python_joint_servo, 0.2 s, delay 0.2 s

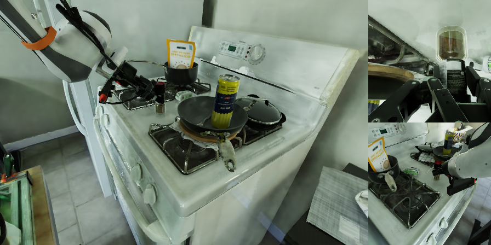R joints 6 -2 19 -143 -89 142 126, 532 142 68, 70 -36 -62, 45 89 -1, 39. Camera 227 -390 341, 53 66 -53, 79 -61 4
arm.servo_j([0.097, -0.036, 0.339, -2.500, -1.548, 2.475, 2.206])
arm.gripper.move(0.039)

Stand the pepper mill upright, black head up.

arm.servo_j([0.092, -0.045, 0.344, -2.511, -1.552, 2.480, 2.210])
arm.gripper.move(0.000)
